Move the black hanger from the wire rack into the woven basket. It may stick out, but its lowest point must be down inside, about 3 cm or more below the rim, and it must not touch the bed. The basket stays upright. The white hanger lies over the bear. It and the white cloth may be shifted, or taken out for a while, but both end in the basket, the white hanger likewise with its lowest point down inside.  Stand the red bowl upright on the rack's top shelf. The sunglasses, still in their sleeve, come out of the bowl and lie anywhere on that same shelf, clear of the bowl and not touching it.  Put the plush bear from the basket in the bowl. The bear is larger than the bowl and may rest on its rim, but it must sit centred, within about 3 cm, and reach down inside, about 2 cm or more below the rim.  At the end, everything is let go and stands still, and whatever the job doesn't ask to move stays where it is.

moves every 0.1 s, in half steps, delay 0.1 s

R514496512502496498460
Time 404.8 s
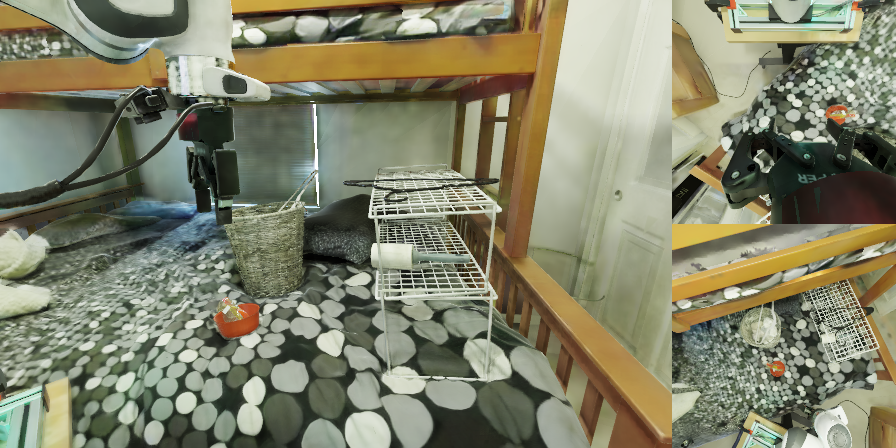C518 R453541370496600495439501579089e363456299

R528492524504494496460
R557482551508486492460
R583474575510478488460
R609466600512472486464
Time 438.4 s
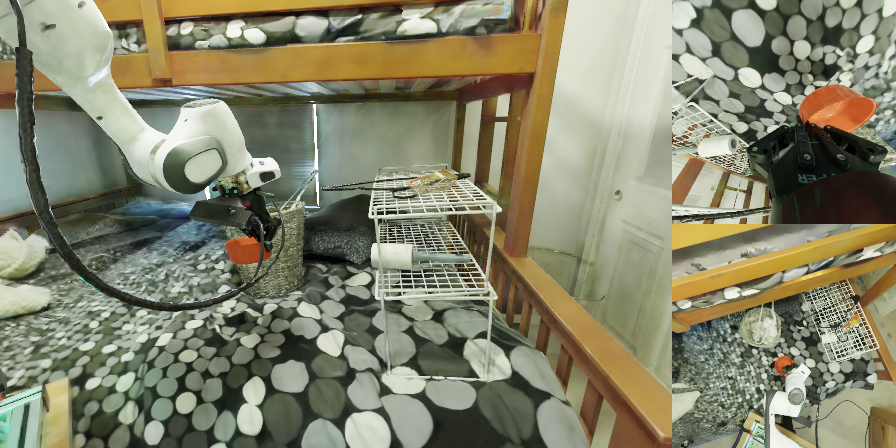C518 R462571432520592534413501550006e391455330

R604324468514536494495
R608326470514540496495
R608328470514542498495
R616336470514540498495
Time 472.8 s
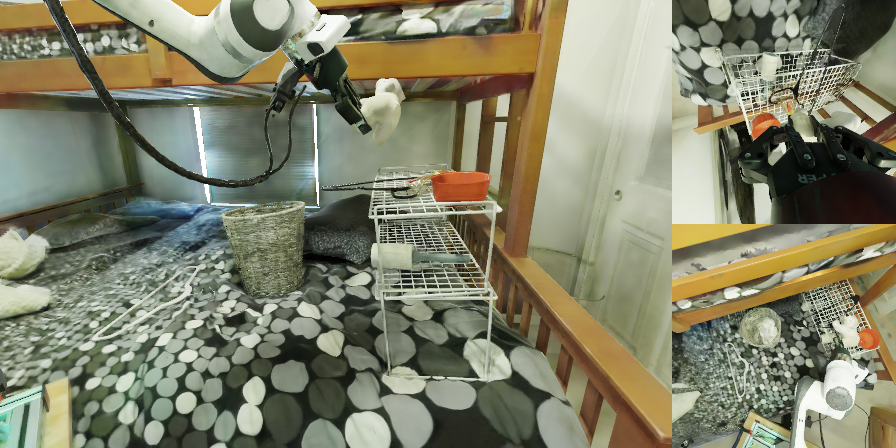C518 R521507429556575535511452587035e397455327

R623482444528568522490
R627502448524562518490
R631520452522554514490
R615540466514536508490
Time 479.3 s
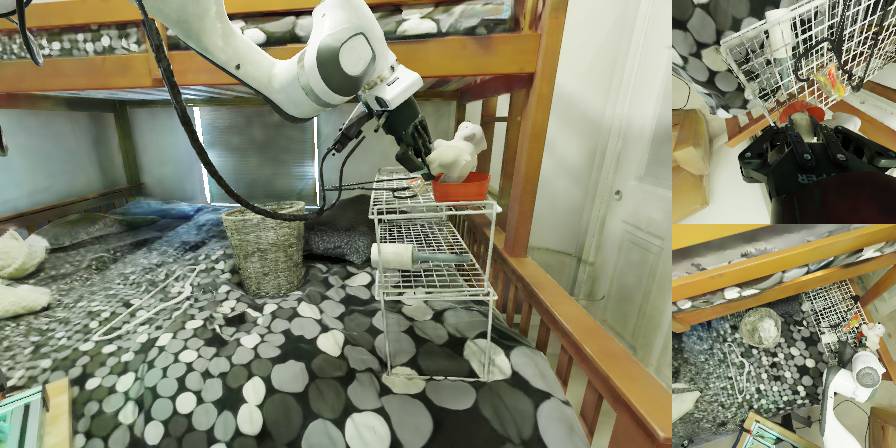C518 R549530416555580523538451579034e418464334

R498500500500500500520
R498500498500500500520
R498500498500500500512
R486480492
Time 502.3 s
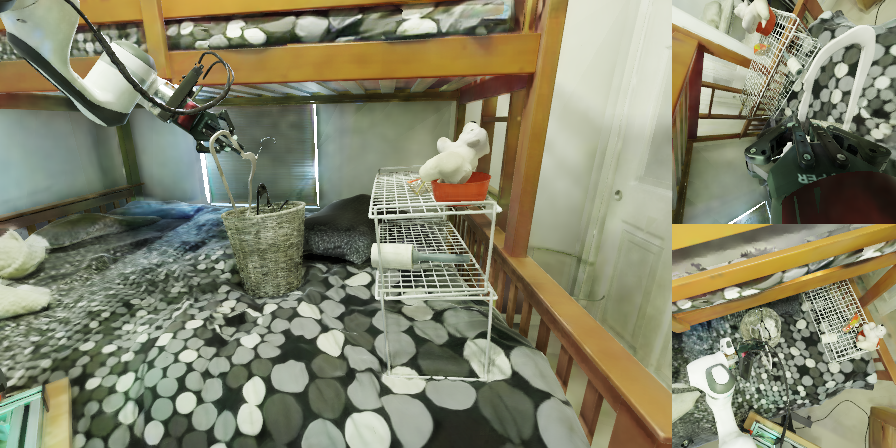C518 R439523475583556507455574451014e390463352

R516558624448458481490
R512570614452464485490
R508578606454468487490
R507582588462476491490
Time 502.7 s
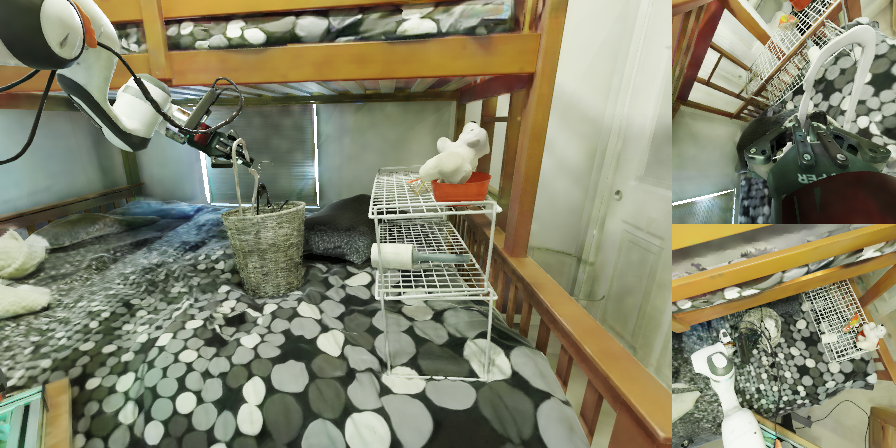C518 R440535492586550512473564428014e393473367

R503582576468480494490e515580576
R501574560476486496490
R501568548480490498490
R501550536484492500490
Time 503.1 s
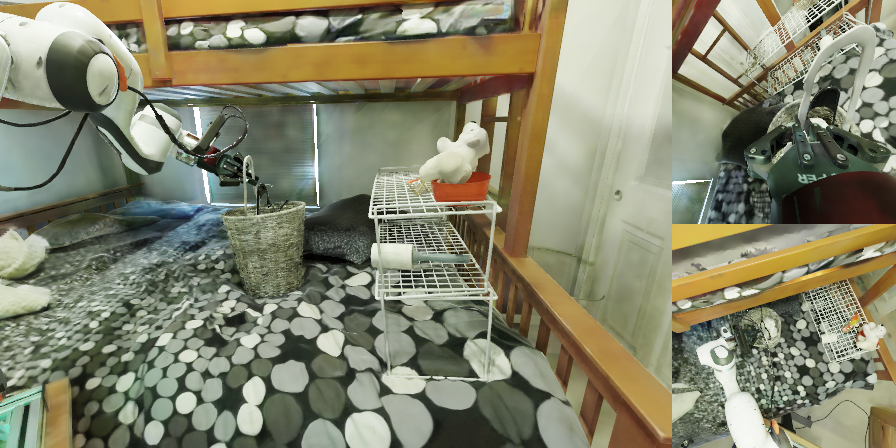C518 R440550501586549513481555419014e394484377

R502534528486494500490
R502510518490496500490
R502494510494496502490
R502484506496496502490
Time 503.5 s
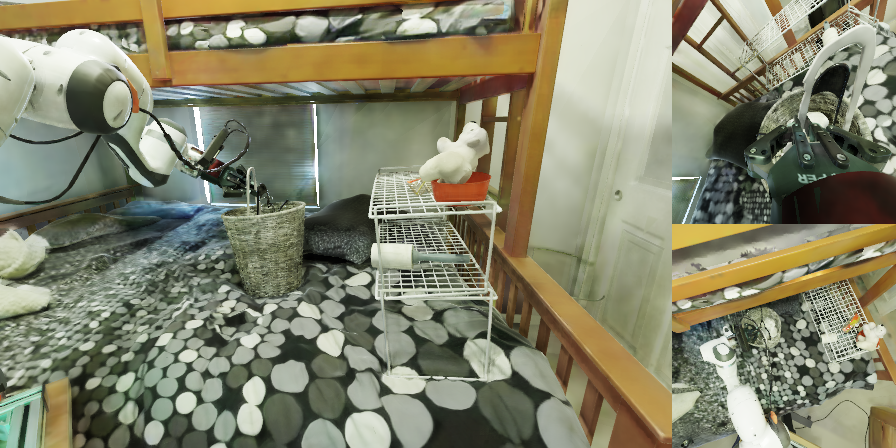C518 R440557504586549512482552417014e395489381

R502480504
R502482502
R500484502494496502490
R500486500
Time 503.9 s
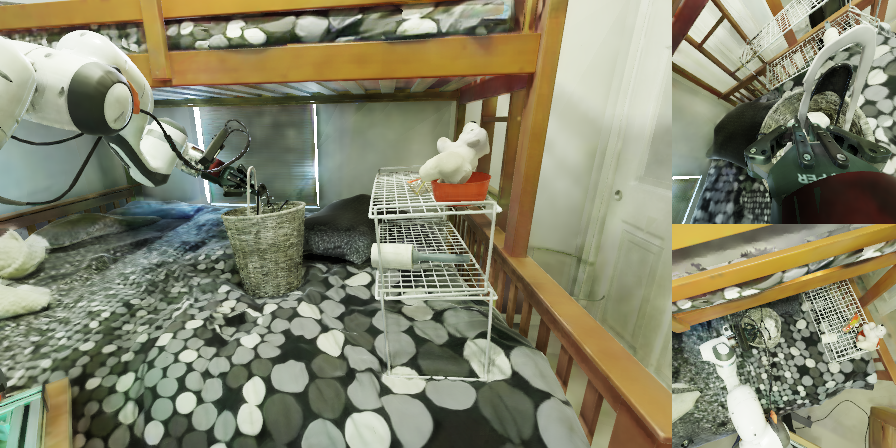C518 R440556505586549512483552416014e395490381

R502492498
R502496494
R502500492
R502500492
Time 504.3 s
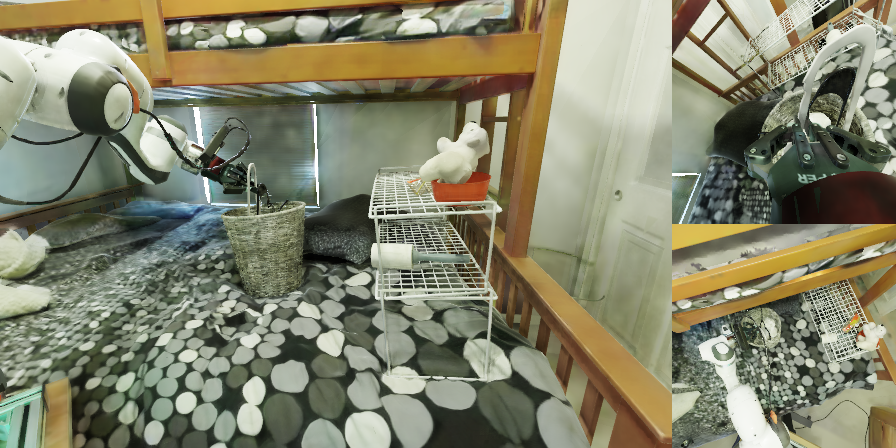C518 R440555505586549513484550415014e395490381

R500500494
R498502494
R498500494
R498500494
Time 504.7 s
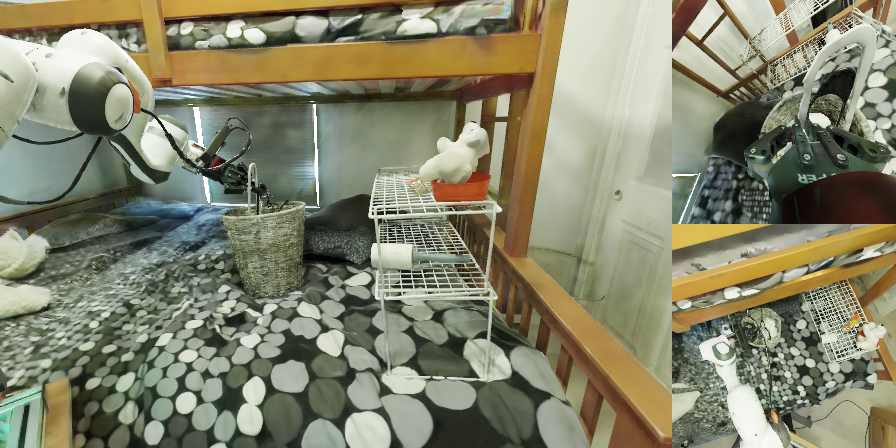C518 R440555505586550513483550415014e395490381

R498498496
R500500496
R500500496
hold
hold
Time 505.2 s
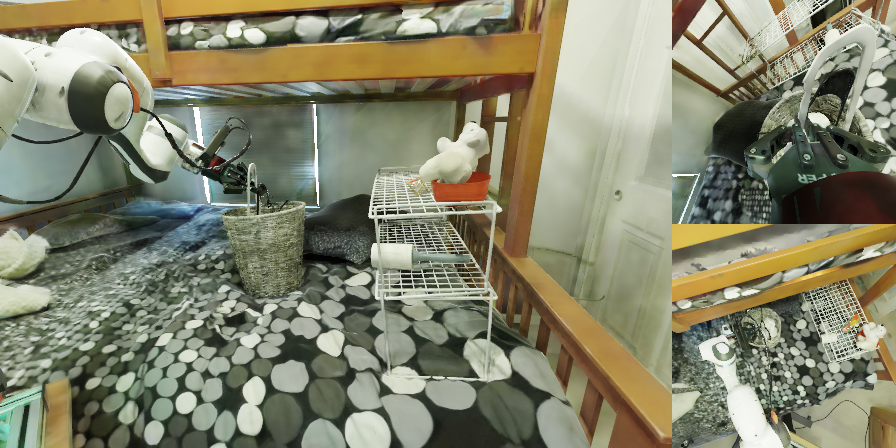C518 R440555505586550512483550415014e395489381

hold
hold
hold
hold
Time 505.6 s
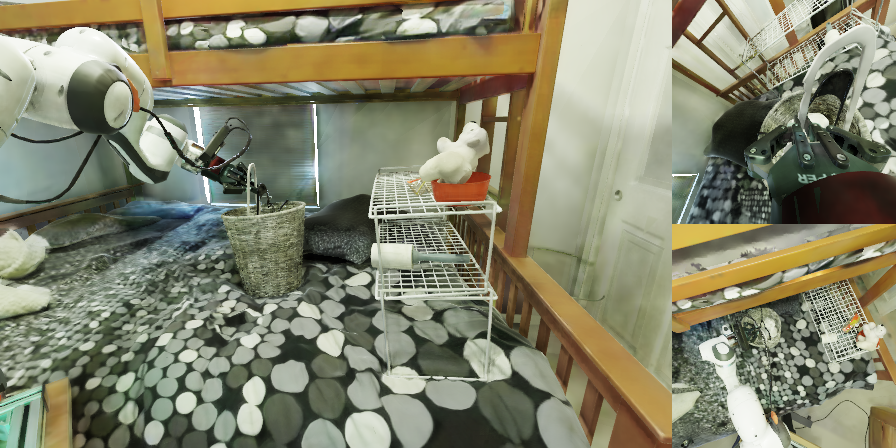C518 R440555504586550512483550415014e395489381

hold
R500500502502500500525
R500500502502500500525
R500500502502500500525
R500502502502500500514
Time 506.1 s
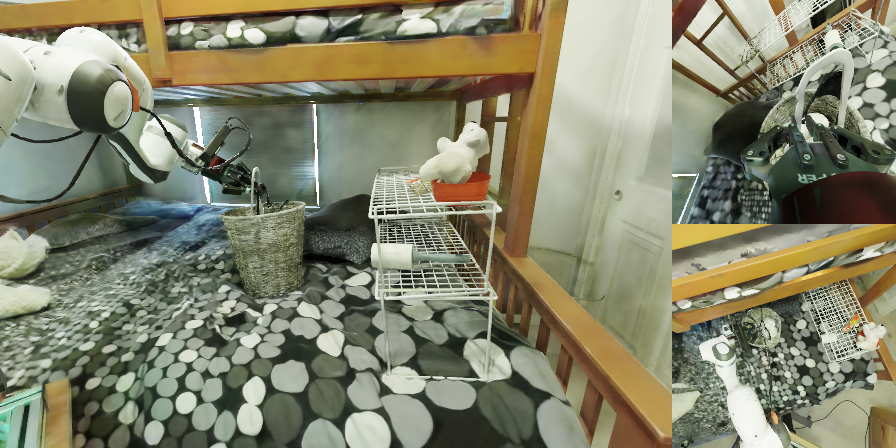C518 R440554504586550512483550415034e395489381

R478490498502500500505
R454478493
R422458475
R397444454
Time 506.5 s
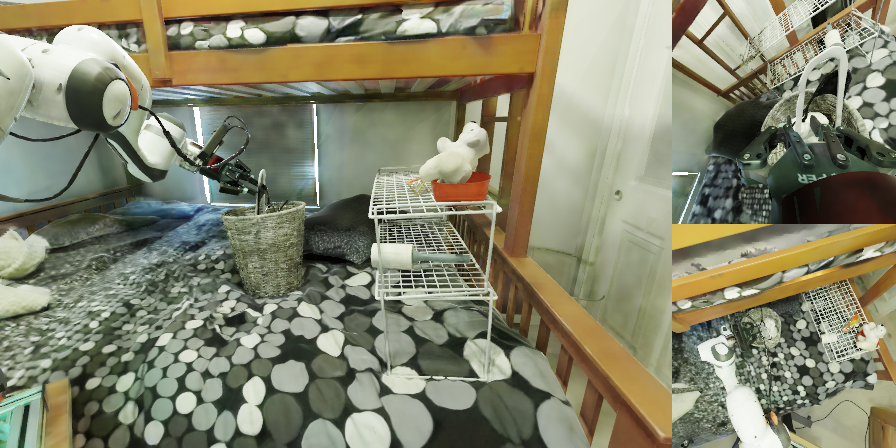C518 R437552504585550513483550415039e394486379

R391440412
R398442376
R418450355
R434456347
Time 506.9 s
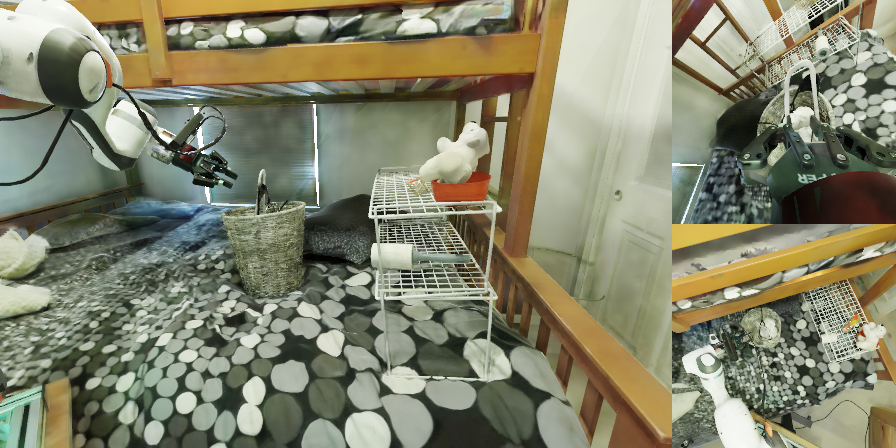C518 R420544492585551513483550415039e389477371

R452464361
R462470379
R473476408
R479482434
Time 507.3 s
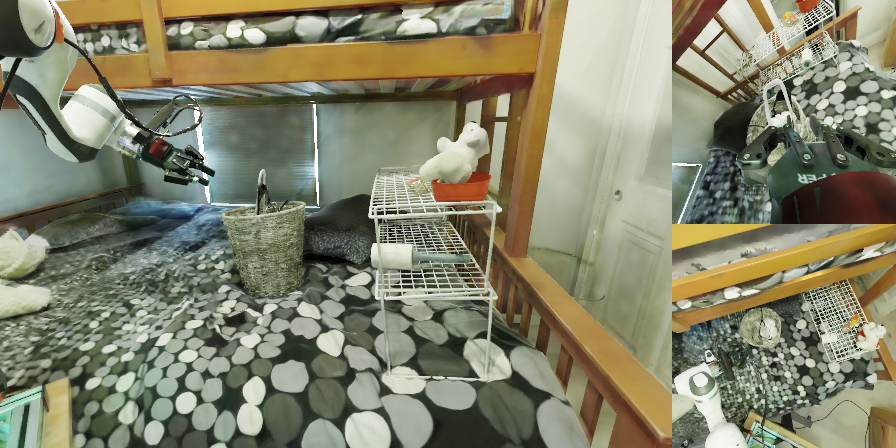C518 R413540473586550511483549415039e385466358

R487488464
R490494488
R492498504
R492500512
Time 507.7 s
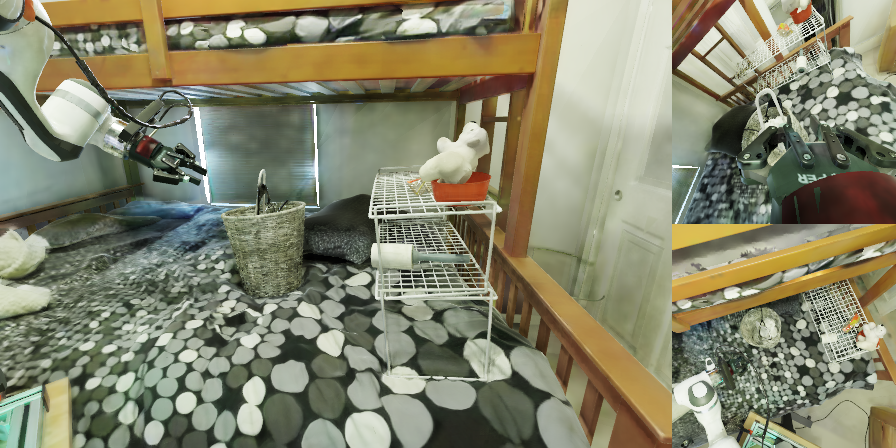C518 R412538467587548511483549415039e384462352

R490500516504498504500
R490500518504498504500
R490498516
R492498514
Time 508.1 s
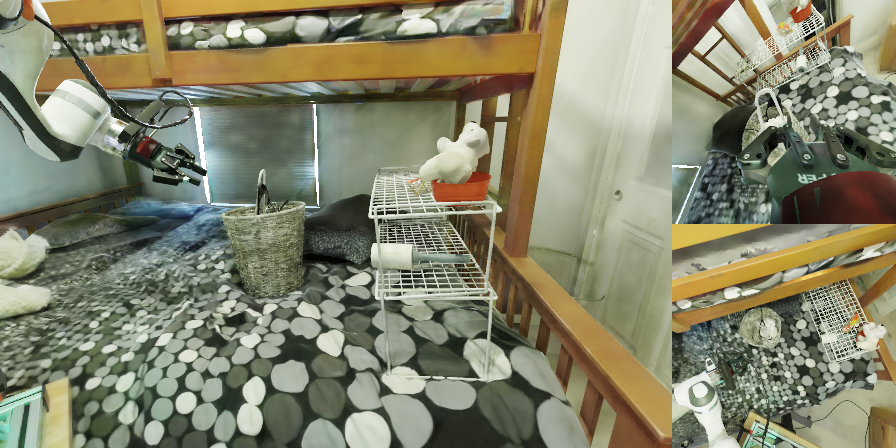C518 R412539468586549512483550415039e384462352

R496498512
R498498508
R500502506
R500504504
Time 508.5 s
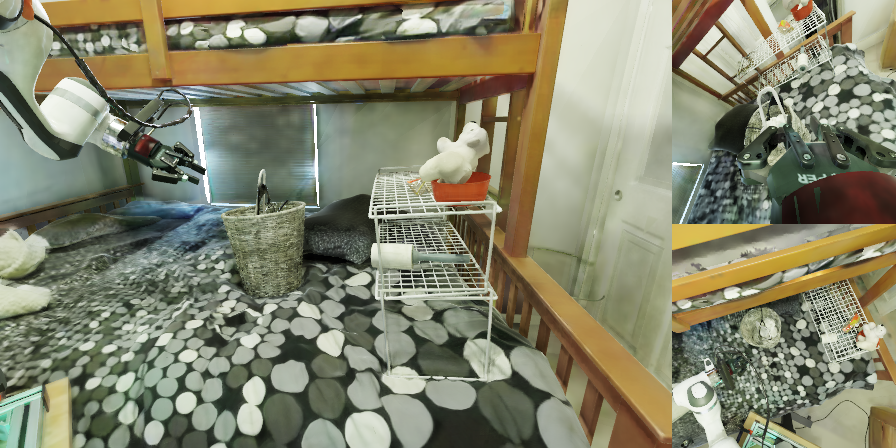C518 R411538469586549513483551416039e384462352

R500506504
R500506502
R500504502
hold
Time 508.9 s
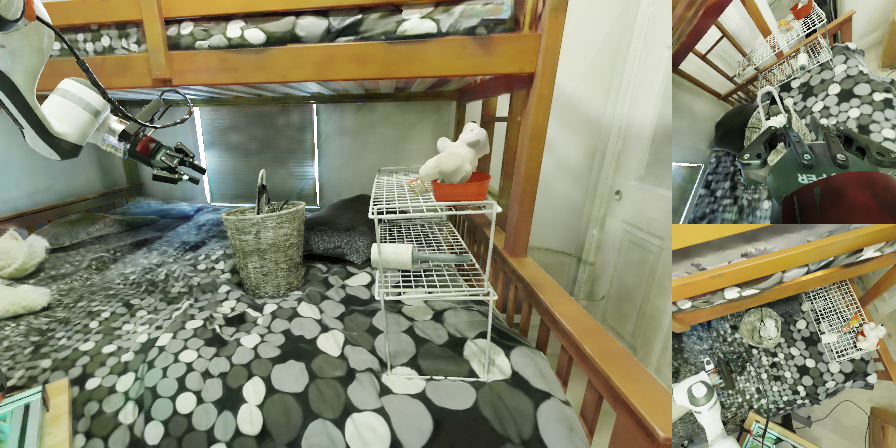C518 R411538469586550512483551416039e384462352

hold
hold
hold
hold
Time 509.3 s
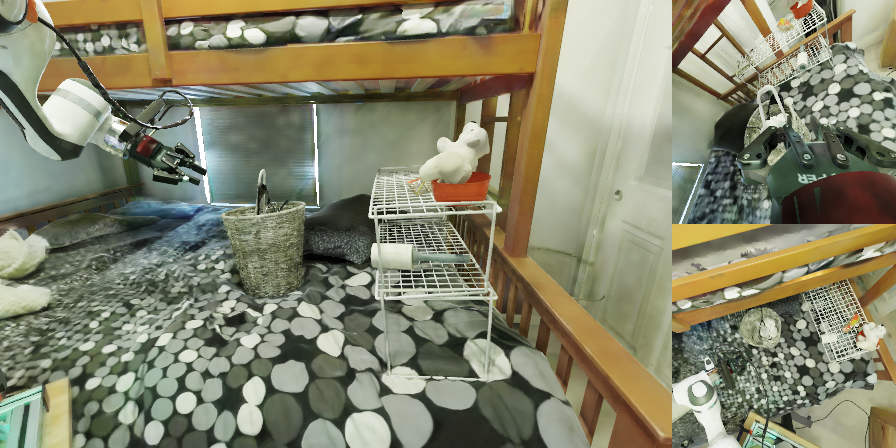C518 R411538469586550512483551416039e384462352

hold
hold
hold
hold
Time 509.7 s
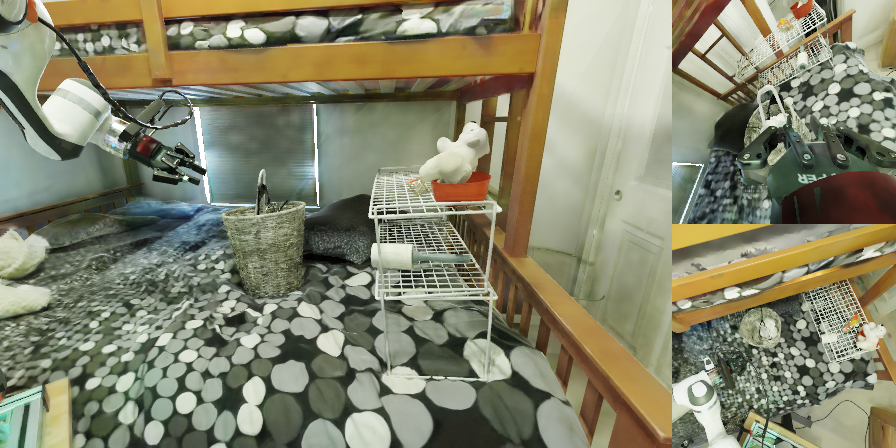C518 R411538469586550512483551416039e384462352

hold
hold
hold
hold
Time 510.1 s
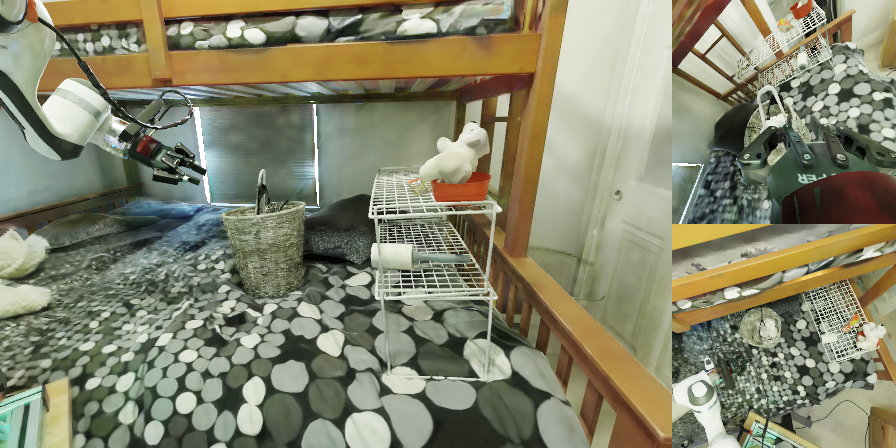C518 R411538469586550512482551416039e384462352

hold
hold
hold
hold
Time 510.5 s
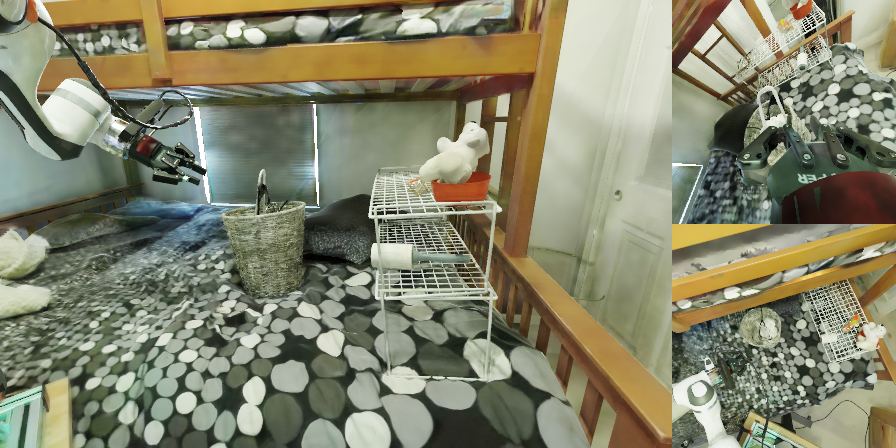C518 R411538469586550512482551416039e384462352

done
